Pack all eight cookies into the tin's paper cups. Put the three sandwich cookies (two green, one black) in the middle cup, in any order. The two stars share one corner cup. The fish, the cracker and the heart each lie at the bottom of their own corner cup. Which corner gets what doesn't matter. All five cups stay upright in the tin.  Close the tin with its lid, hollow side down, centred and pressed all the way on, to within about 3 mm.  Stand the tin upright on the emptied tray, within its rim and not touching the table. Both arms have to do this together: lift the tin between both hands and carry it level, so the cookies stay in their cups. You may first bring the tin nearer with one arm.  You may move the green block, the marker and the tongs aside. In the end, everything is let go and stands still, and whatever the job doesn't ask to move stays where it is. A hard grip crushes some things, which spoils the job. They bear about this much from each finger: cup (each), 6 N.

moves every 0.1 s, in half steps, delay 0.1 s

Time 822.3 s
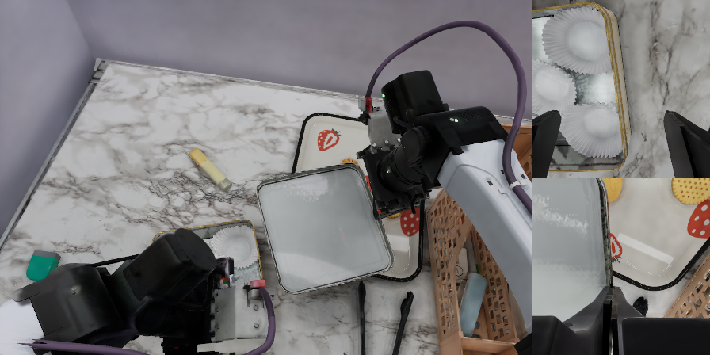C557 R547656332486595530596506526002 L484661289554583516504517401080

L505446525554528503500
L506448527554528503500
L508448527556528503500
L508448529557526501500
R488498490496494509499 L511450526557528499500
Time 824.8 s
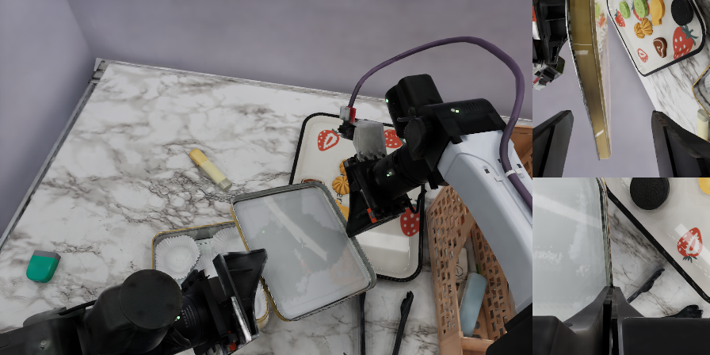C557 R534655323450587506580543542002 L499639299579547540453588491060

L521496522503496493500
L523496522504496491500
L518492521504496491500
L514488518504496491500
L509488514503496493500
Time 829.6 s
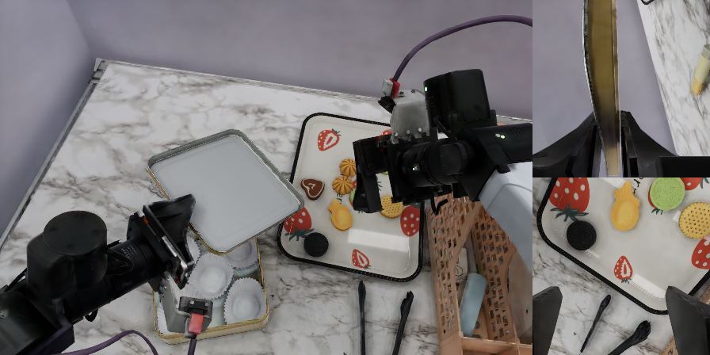C557 R547648335468583546593517533085 L476635323570535562469593482012

R497458537534514497500 L462518546500482492490
R498458541536514497500 L459514551500482490490
R498460541538516494500 L448518564500476488490
R497458535534512497500 L457522550498480490490
R498452539536514497500 L459520547500480488490
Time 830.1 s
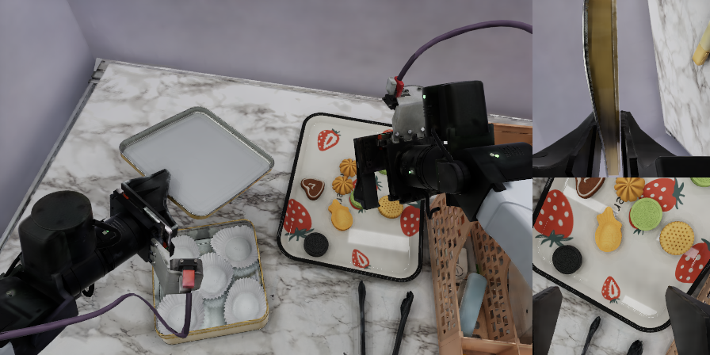C557 R548648339475578558595509528085 L466637334560531573477595478012

R500452539538514496500 L457516552502480487490
R502452540542516496500 L442516565501474485490
R497452535536512497500 L455518550500480490490
R496450529531510500500 L455510550502478487490
R493450524523506501500 L454502554503476487490
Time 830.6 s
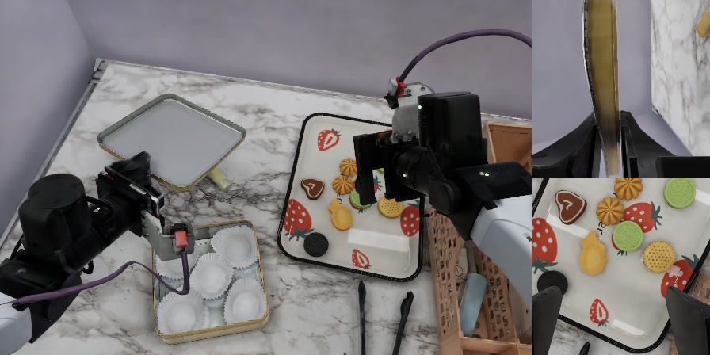C557 R549648344483570569597502523085 L457640345551528581487596475012

R491456516519504502500 L441502569503470485490
R489460508515502503500 L450498557504476489490
R489462508515502503500 L449488559508474488490
R491466506513502503500 L447484562510472488490
R495476503509502502500 L439486570509468486490
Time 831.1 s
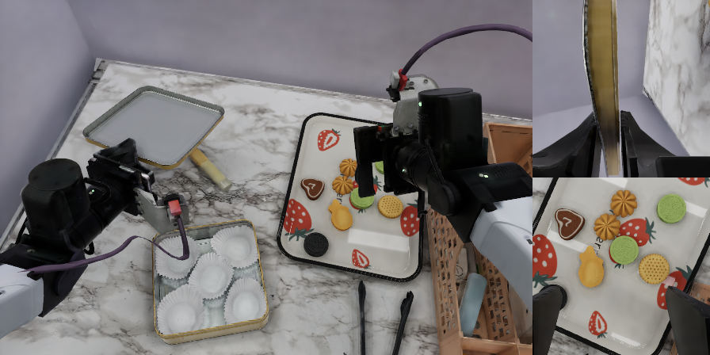C557 R549644346484565574598500521085 L449643355541526588497596473012

R498490502 L444490558506472489490
L451490549506476489490
R500510498 L457488541506480491490
R500510498 L461488541507480493490
R500510498 L464494536505482493490
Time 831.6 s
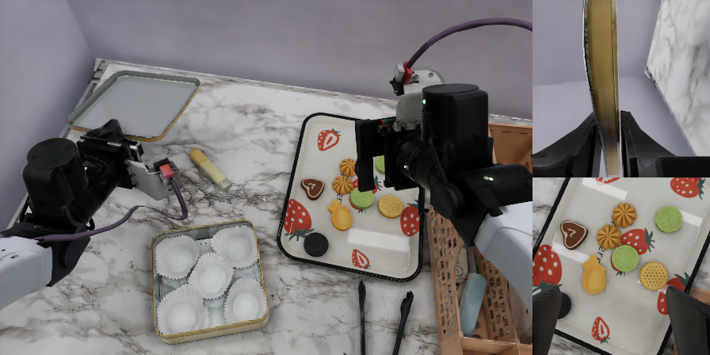C557 R549641347484562577598500520085 L441643365529523593506596475012

R500508500 L469496529503484495490
R500508500 L472494524503486495490
R500508500 L471494520503486495490
R500506500 L473496520503488495490
R500506500 L475498519504488497490
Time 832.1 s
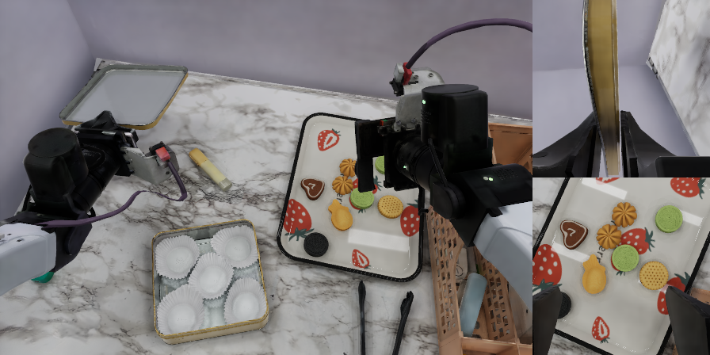C557 R549641346484562577598500520085 L437643370523521595511596476012

R500506500 L475498519504488497490
R500506500 L481496516502490498490
R500506500 L484494511502492500490
R500506500 L485494507502494500490
R500506500 L487498505
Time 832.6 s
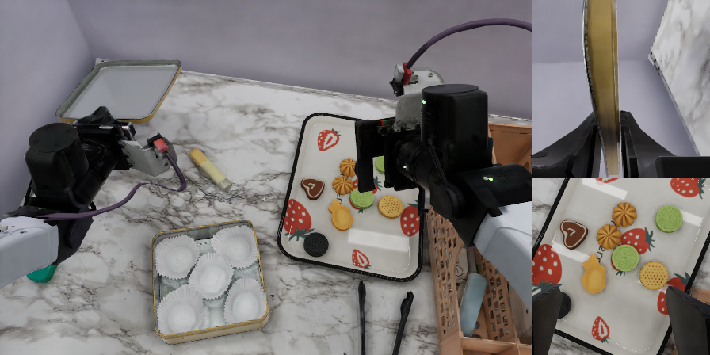C557 R549641346484562577598500520085 L435643372520520596513596477012

R500506500 L488500502
R500504500 L488500502
L491500504
L493500504
L496500503
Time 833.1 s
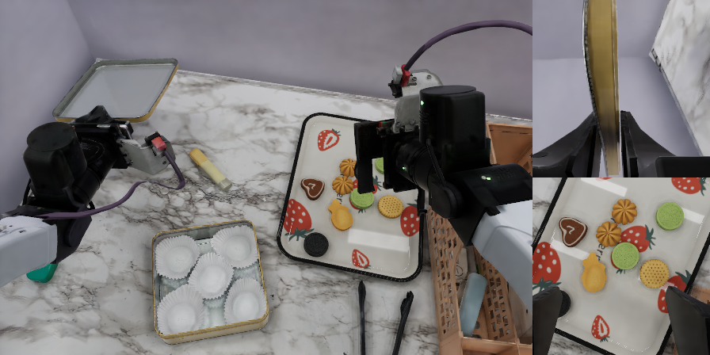C557 R549642346484563576598500520085 L434642372518520596514596477012

R500496500
R498496500
R498496500
R500496500
hold
R489514494498502500477 L502500500499498484490
R477530486496506501477 L502500500495494466490
R467548480494508501484 L502500500492492453490
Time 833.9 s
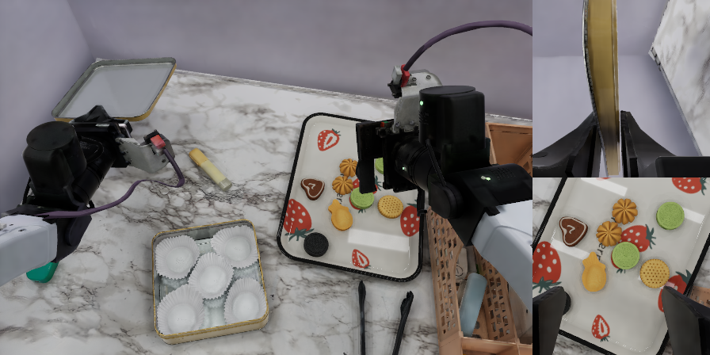C557 R548642346484564575598500520071 L434643373518520596517596477012

R465562477494512501500 L500498500491490445490
R474556483496514503500 L500502498488490443490
R480542490500516502500 L501508494486492444490
R485534495503516504500 L503510493486492444490
R485534495501516504500 L504508491486494444490
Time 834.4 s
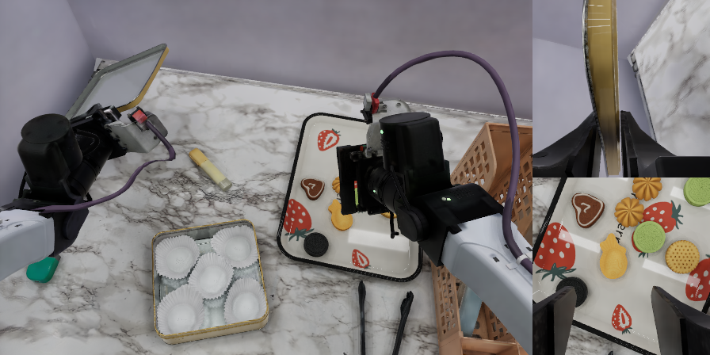C557 R541652341486568572598501518062 L433642374517518597543587477012

R484540493498516502500 L505502493486494444490
R484542493498516502500 L507498493488494443490
R482546491498514502500 L509496492488494443490
R483548489498514500500 L510496490488496443490
R484546491498514500500 L510496490488496443490
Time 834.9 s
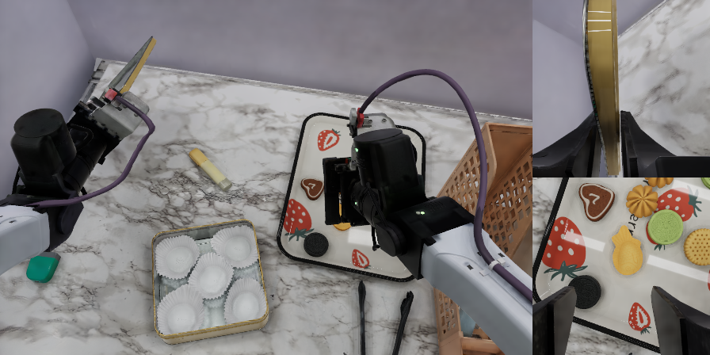C557 R536658338489569571599503513062 L432643374515519597573565476012

R484544491498516500500 L510494490488496443490
R484544491498516502500 L510492490491496445490
R485546489498516500500 L512490489491496445490
R485546489498516500500 L510488490491496445490
R485546489498516500500 L512488489490496443490
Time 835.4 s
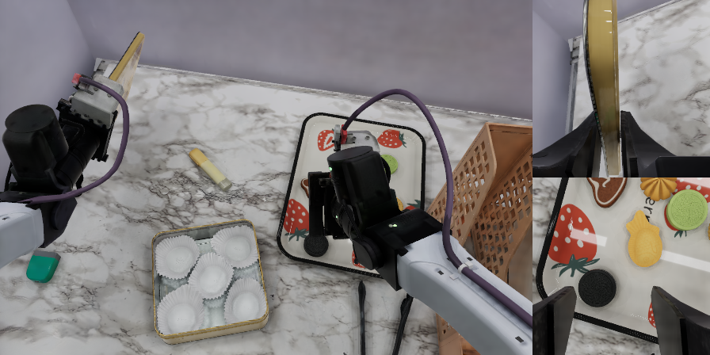C557 R531665336492571570600503508062 L432644374515520597591537479012

R493536493500512500500 L512486489494498458490
R496534493500512500500 L512488489494500460490
R497530495500512500500 L512488489495500464490
R497530495500512500500 L510486490495500464490
R497526495500510500500 L508486490497500474490
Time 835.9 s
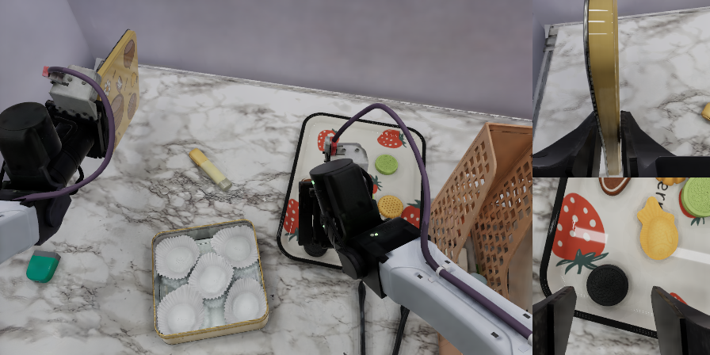C557 R528670334494572569600504504062 L432644374515520597598512483012

R501526494500510500500 L511486492498502478490
R503524495500510500500 L511486492498502478490
R501526494500510500500 L509488492498502478490
R498530492500510498500 L508488490495502476490
R498530492498508498500 L508488490496502478490
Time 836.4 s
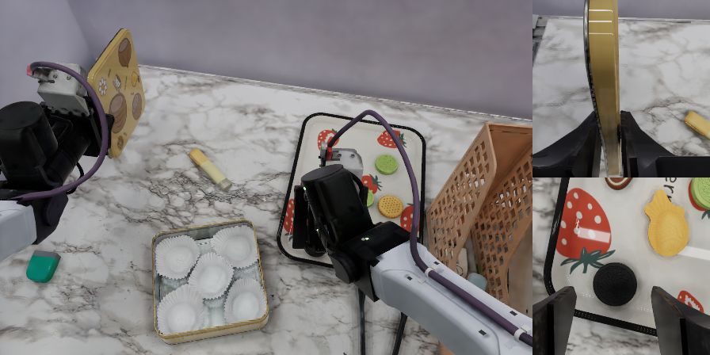C557 R526673333495573569600505502062 L432644374515520597599498485012

R501524494500508498500 L509488492496500468490
R507518496500508498500 L509488492494498460490
R510512498502508498500 L509490492492496453490
R510512498502506498500 L511490492492496449490
R508512498502506498500 L511490492491496447490
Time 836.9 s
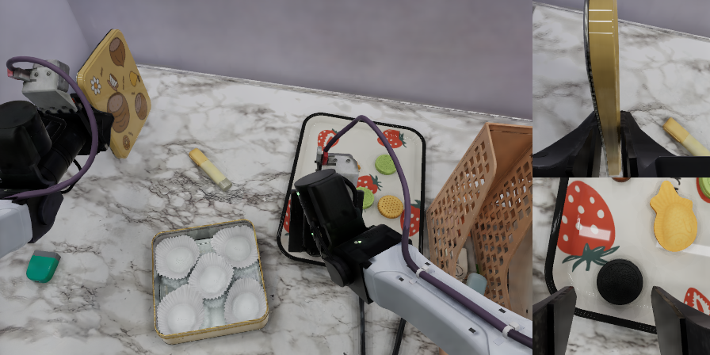C557 R525675332496573568600505501062 L432643374514520597597478490012

R508512498 L511492492491496445490
R508510498 L511492492491496445490
R506506499 L513494493491496445490
R502504502 L513496493490496443490
L513498493490496443490
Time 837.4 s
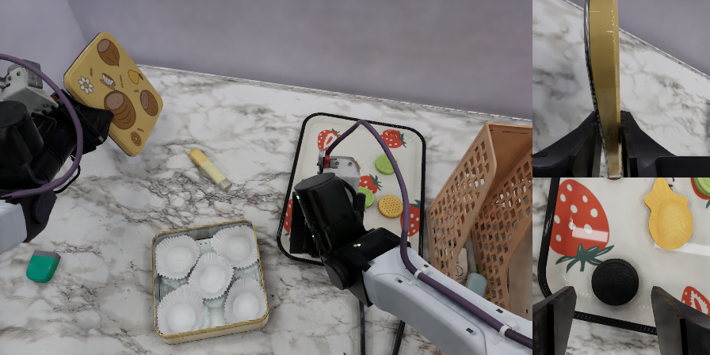C557 R526676332498573568600504498062 L432642373514520597586448498012

L511500494490496443490
L511504494491496445490
L511508494491498445490
L511512492489498445490
L510514490488496443490
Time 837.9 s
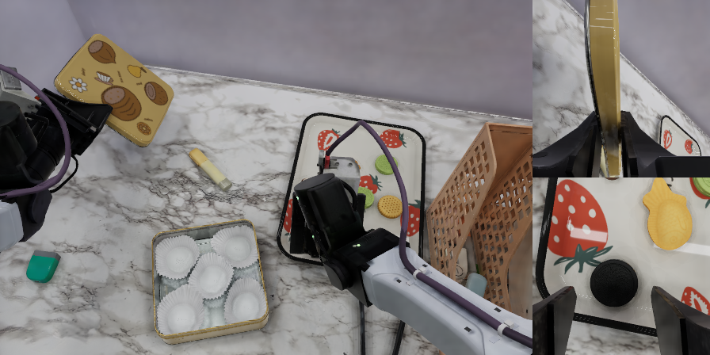C557 R526676332499573568600503498062 L432640374514518597564424505012

L512518487486496444490
L512520487486496444490
L510522488486496444490
L508522488486496444490
L508520488486496444490
